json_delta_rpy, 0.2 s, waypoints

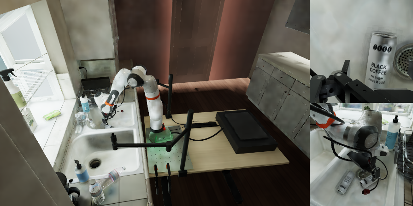R 435 -182 -83, -14 -10 -99, 44 88 -15, 88. Camera 128 1158 1090, -8 -80 -59, -99 10 0

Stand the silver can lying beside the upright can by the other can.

{"arm": {"position": {"x": 14.8, "y": 1.6, "z": -14.0}, "rotation": {"roll": 0.4, "pitch": 0.3, "yaw": -2.6}}}
